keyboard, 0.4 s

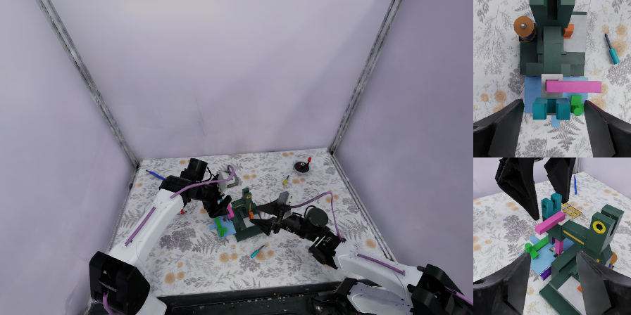R 55 647 355, -91 -6 41, 41 -1 91, 50. L -64 668 408, 67 70 25, 36 0 -93, 65. Camera 879, -1 72 70, 100 2 0

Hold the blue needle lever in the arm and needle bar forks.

R> a8 f56 s28 k2 q4 l23 x11 L> a8 r8 s3 z2
